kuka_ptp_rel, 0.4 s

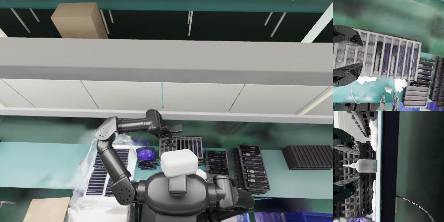R joints -4 -46 106 -91 176 44 91, 139 -152 51, 96 14 -26, -14 99 -1, 54. L joints -112 37 -97 -118 102 68 -2, 357 18 298, 4 -34 -94, -99 -14 0, 38. Camera -89 41 1417, 54 2 -84, 3 -100 0

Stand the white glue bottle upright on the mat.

R: PTP_REL {A1 3.91, A2 -2.01, A3 -2.70, A4 -2.99, A5 3.15, A6 -1.74, A7 0.05}
R: GRIP(54.5)
L: GRIP(39.0)
